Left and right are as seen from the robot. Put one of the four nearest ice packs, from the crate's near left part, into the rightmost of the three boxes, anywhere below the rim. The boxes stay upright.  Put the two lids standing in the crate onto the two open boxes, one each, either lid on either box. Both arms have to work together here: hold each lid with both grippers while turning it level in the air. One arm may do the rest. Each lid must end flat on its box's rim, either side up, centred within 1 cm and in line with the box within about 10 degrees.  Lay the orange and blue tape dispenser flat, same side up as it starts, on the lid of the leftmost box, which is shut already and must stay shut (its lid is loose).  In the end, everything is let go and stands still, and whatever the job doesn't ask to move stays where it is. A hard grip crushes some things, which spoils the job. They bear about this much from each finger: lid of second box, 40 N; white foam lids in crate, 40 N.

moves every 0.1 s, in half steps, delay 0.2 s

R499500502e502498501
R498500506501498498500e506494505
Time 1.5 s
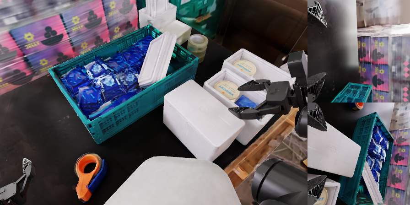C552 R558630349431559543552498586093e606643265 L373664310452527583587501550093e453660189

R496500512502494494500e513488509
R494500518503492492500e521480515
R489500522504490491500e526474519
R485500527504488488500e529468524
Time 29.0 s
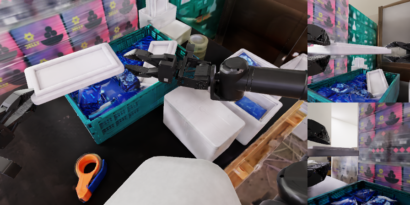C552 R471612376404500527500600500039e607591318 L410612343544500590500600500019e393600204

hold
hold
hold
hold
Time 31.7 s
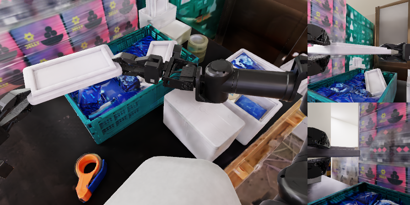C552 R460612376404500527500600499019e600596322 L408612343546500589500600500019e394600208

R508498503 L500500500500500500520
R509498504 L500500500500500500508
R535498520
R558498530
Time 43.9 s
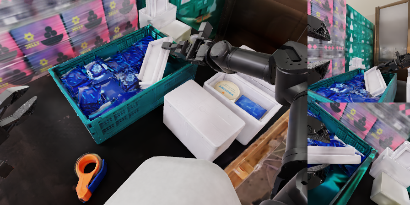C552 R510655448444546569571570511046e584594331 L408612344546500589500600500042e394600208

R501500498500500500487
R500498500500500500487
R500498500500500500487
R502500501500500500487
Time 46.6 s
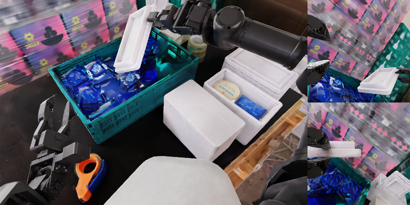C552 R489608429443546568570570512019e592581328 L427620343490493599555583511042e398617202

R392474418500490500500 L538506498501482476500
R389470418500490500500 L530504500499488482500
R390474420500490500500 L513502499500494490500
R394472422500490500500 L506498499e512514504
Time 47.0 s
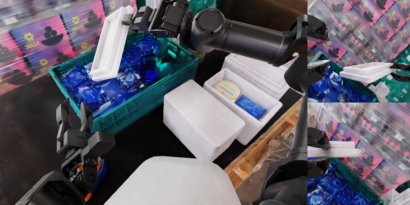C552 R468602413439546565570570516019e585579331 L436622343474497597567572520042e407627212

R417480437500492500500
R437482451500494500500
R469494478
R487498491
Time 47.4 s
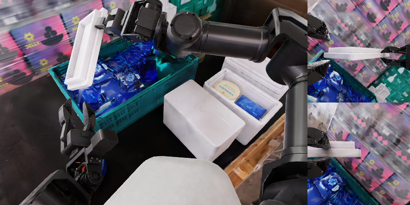C552 R449597399435546561569570520019e575576334 L437622343473498596569570521042e409630213

hold
hold
L500496520498498499500
L503492540497494498500
L500488547497494498495
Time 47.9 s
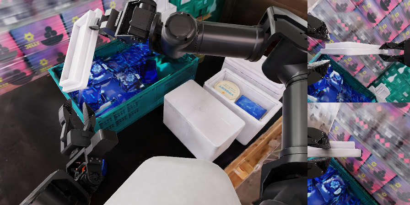C552 R446596397435546560568570521019e572576335 L437622343473498596569570521042e410630215

L496488546498496499495
L490494540498498499492
L490496535500498500495
L488496533500498500493
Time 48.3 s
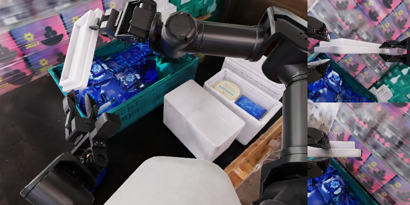C552 R447596397435546561568570521019e572576335 L437621351470501595569569521038e414630223

L489498532500500500495
L493498520500500500487
L495500506500500500487
L499500502500500500487
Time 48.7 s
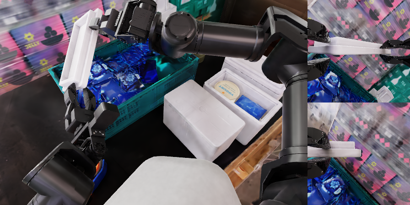C552 R446596397435546561568570521019e572576335 L435620357469501595569569521030e415629226

L499500502500500500487
L499500502499500502489
L497502500499500502490
L497502500500500500494
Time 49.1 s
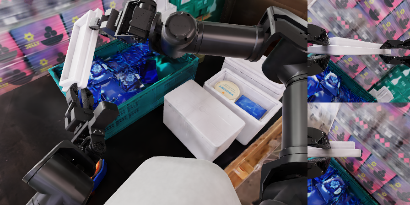C552 R446596398435546561568570521019e572576335 L435620358470501595569569521019e415628227

L500502500500500500494
L500502500500500500494
L500502500500500500504
hold
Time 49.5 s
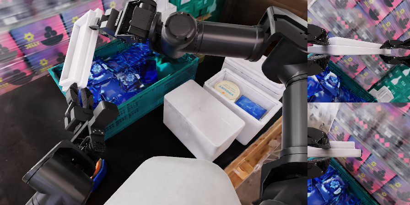C552 R447596398435546561568570520019e573576335 L435620358470501595569569521019e415628227

hold
R504504501498500509500 L498498499498500509500
R509508502495500516500 L497496498495500516500
R515514503492500521500 L498494499492500521500
R515512503492500524500 L498490499492500524500
R516516505491500526500 L498488499493502527500
R519520504492500528500 L498488499490502530500
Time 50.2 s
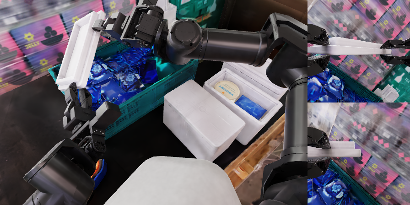C552 R448598398430540559559578518019e577579334 L434619358469501595561577519019e413624228

R519522504489500532500 L501488498489500532500
R518524506489502532500 L501486498491500533500
R518524506489502532500 L503486500490502535500
R516526505489500532500 L503486500488502533500
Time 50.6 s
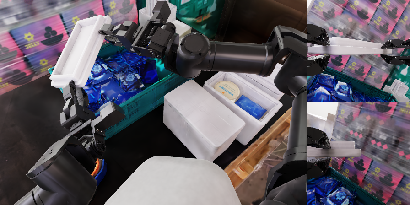C552 R451602399422528556541590513019e583585332 L433617358468500595543589514019e410617231

R514526505490500530500 L506486499489502532500
R512526504490502530500 L506488499490502530500
R509524504492502528500 L507490500492502528500
R509524504492500524500e505538494 L507490500492502528500
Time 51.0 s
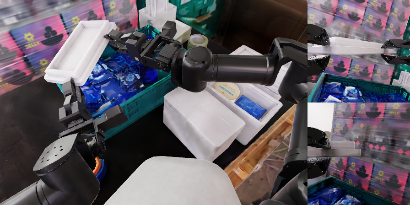C552 R453606399417513555519598505019e587590331 L432614357468500595521598507019e408607235

R506520505493500520500e502538494 L507490500492502524500
R505518504493502520500 L507492500493502520500
R503510502496502512522 L507496500496500512500
R504502501500500503522 L507500500
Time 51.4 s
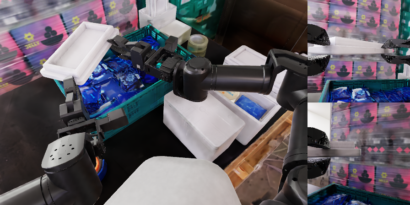C552 R455611400416502555502600500019e588596330 L432612358469500595503600502019e408599238

R507496498500500500518 L506498499
R511498498500500500507e512516491
R519500491e519516487 L492498491500510500500
R527504487 L480496483500520500500
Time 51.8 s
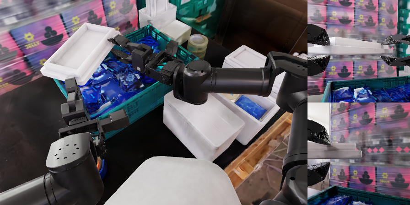C552 R455611399416500554499600499038e588597329 L433612358469500595500600500019e408596238

R539502484501492498500 L458496472500524500500
R549498481503486500500 L454496468500528500500
R567500482503486500500 L448500467499530502500e450452389
R575502473501484498500 L443500466500532503500e463462391
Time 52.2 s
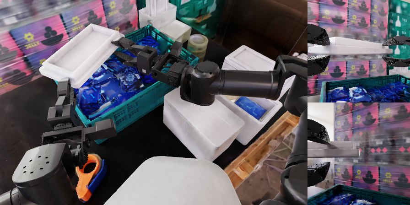C552 R460611395413500550499600499039e594597326 L430612354484500599501600500019e400591226

R567504462500486497500 L435500470500534503500
R556504454500486497500 L431502472499534502500
R521504448501482498500 L433500476499532502500
R501504458501482498500 L437498481500532500500
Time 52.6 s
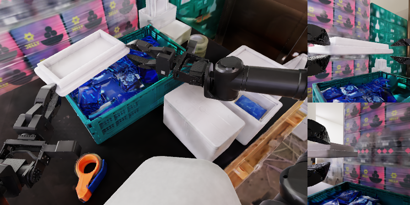C552 R473611388408500539499600500039e605592319 L422612348512500599501600500019e392584207

R483504465500486500500 L445500487500530500500
R477502473500490500500 L447498491500526503500
R478500472500492500500 L462502494500524503500
R487500473 L467502498500520500500
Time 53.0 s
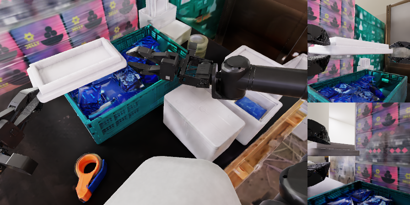C552 R472612379404500528500600499039e607590318 L413612344536500593501600500019e392584203

R495500484 L480504500500510500500
R499502492 L490502503
R503504502
R503504502
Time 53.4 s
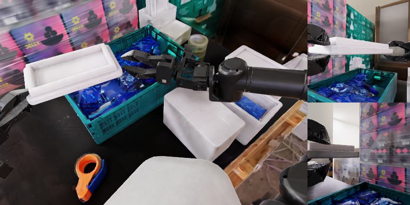C552 R469611374403500526499600499039e607591318 L407612343546500589500600500019e393585211

R502502501
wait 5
R487504498500504500500
R472508494501508498500
R465508487498504499494
R467502491499500502494
R470500503500500500492
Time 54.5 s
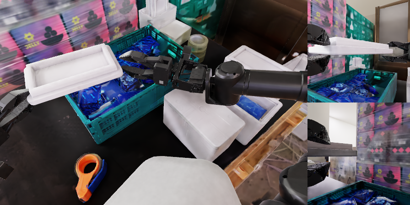C552 R467612375405501530501600500039e605592319 L408612343546500589500600500019e393585211

R472498507500500500495
R484494505502500501487
R493494502502500501487
R498494503500500500487
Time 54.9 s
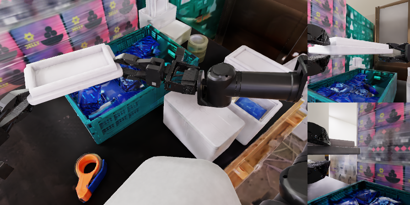C552 R461613374405501530501600500031e602594321 L408612343546500589500600500019e393585211

R498496503499500502487
R499498502499500502489
R500498500500500500490
R500500500500500500494
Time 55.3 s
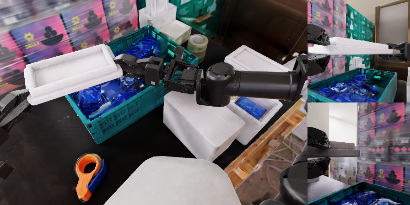C552 R461613375405501530501600500019e602594322 L408612343546500589500600500019e393585211

R500500500500500500494
R500500500500500500494
R500500500500500500504
hold
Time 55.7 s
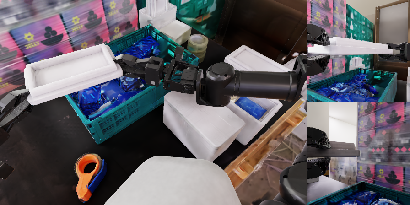C552 R461613375405501530501600500019e601594322 L408612343546500589500600500019e393585211

hold
R502500501 L500498500500500500524
L500498500500500500524
R508500503 L500500500500500500520
R511500505 L500502500500500500508
R534498518 L500502500
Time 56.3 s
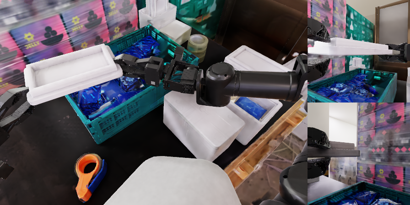C552 R461613375405501530501600500019e602594322 L408612343546500589500600500037e393585211

R553498526 L499502502
R586502541500506500500 L497500500
R604504541500508500500 L497502500
R619510530501516498500
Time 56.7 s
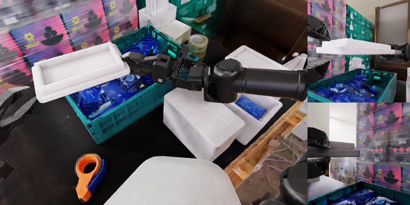C552 R469612378404500529500600500019e606591318 L408612343546500589500600500042e393585211

R625512515500522500500
R629520490498528499500
R631524480498534499500
R630524469498534499500
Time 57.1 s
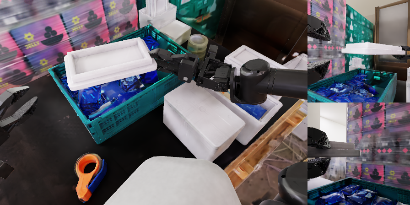C552 R493613383409500542500600501019e617582307 L408612343546500589500600500042e393585211

R628524467498534499500
R628522470498536499500e536470400
R628522470497536500500e533484398
R629514473499536502500
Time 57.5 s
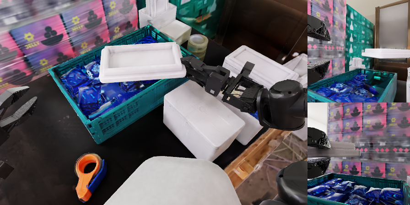C552 R521617379423500564501600501019e626571289 L408612343546500589500600500042e393585211

R631516474499536502500
R631518474499536502500e512498402
R632524473498536499500e510512395
R625522472502536501500
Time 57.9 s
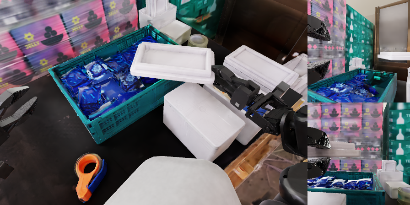C552 R548621374442500582500600500019e630567270 L408612343546500589500600500042e393585211

R620526469500534503500
R609534463499532502500e496522420
R606540461500532500500e496536418
R594544460500530503500
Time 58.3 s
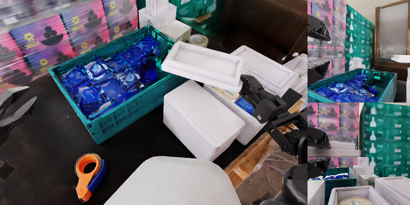C552 R573626369464500593501600500019e630568254 L408612343546500589500600500042e393585211

R588546458499526502500
R580550455500524500500e490534446
R575552456500524500500e490546443
R569556456499524502500
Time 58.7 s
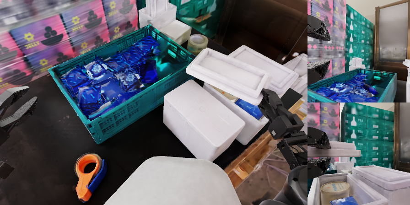C552 R592635360483500599500600500019e629574242 L408612343546500589500600500042e393585211

R563554455502522501500
R551548461500518500500
R542542466499514502500e488534466
R522518484502506501500e490522473
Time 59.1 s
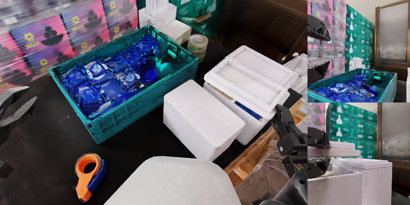C552 R606645351499500600500600500019e628581234 L408612343546500589500600500042e393585211

R509508494
hold
hold
hold
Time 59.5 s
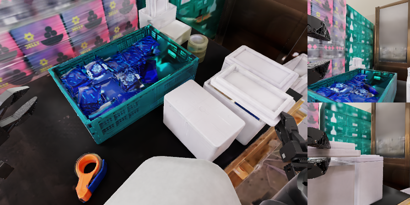C552 R610649348504500600500600500019e626585230 L408612343546500589500600500042e393585211

hold
R500508497
R499520494
R498526496
R498524499
R499520502
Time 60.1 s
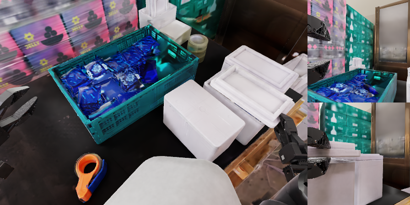C552 R610652348504500600500600500019e626586231 L408612343546500589500600500042e393585211

R499518502
R500508500500500497518
R500502500500500497518
R500502497500500500514e495504489
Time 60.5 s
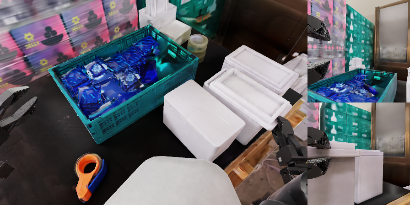C552 R610655348504500600500600500020e627589232 L408612343546500589500600500042e393585211

R501502496499500502506e495502489
R518502486
R528502478
R538504478
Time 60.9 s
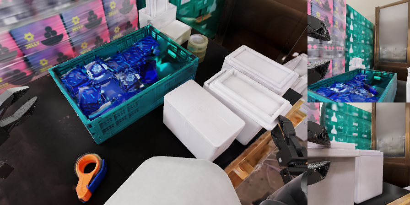C552 R610655347503500600500600500035e626590231 L408612343546500589500600500042e393585211

R538504486
R531516498
R524528508
R504524518
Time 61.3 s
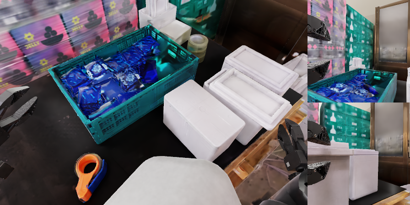C552 R616657344504500600500600500036e626587229 L408612343546500589500600500042e393585211

R491514523
R482506524e499526504
R479502525e499524502
R479498525
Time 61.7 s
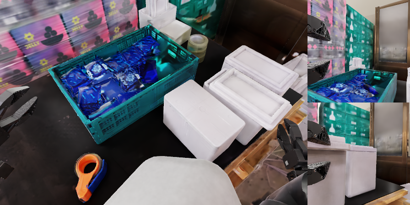C552 R617660347504500600501600500036e627591232 L408612343546500589500600500042e393585211

R479498522
R479500519
R481500516
R487500511
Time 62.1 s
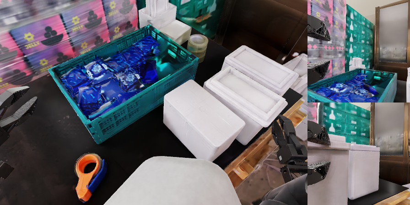C552 R614660351504500600501600500036e627595233 L408612343546500589500600500042e393585211

R494500505
hold
hold
hold
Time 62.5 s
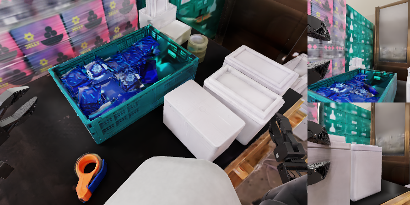C552 R612660353504500600500600500036e627595233 L408612343546500589500600500042e393585211

R514494481
R531486461501498498500
R523446462501494488500
R499408474501486478500
R471384486503480475500
R465384487502478474500
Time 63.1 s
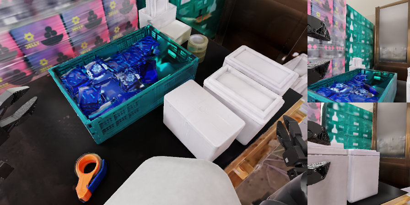C552 R614653347500499600505600501036e626587230 L408612343546500589500600500042e393585211

R430400494504472471500
R403418501507468463500
R374456509506464465500
R362484513506464465500
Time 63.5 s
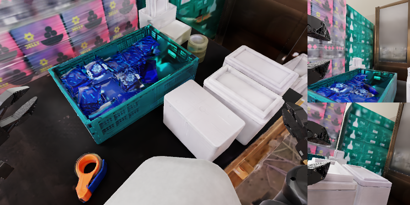C552 R603632346481498598524597507036e623567229 L408612343546500589500600500042e393585211

R351498514506462468500
R351502514507464470500
R352502516507464470500
R351500514505462469500
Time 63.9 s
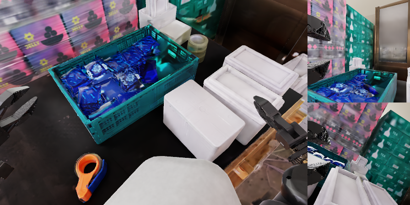C552 R575628349457501590545587521036e626564240 L408612343546500589500600500042e393585211

R352498513506462468500
R352496513509462467500
R350502509509462467500
R350504504509462467500
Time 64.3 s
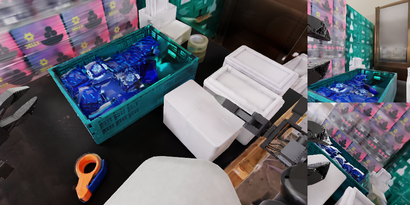C552 R545629352436511576557573537036e630567259 L408612343546500589500600500042e393585211

R352512496510462465500
R355516491512464464500
R359526479510464463500
R361528470512464464500
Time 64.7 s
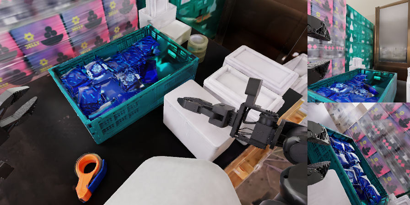C552 R515634352423527558562555556036e629572280 L408612343546500589500600500042e393585211

R367536462510468465505
R371544453510470465505
R378552443510470465506
R383556439509472467500
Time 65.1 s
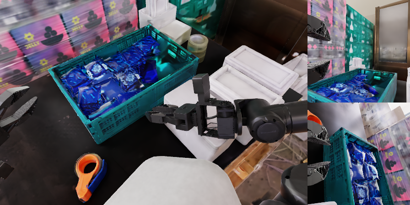C552 R489644344422547542559534573038e619583303 L408612343546500589500600500042e393585211

R387562434509474467505
R388564433509474464500
R391566435508474466505
R395568440508476469500
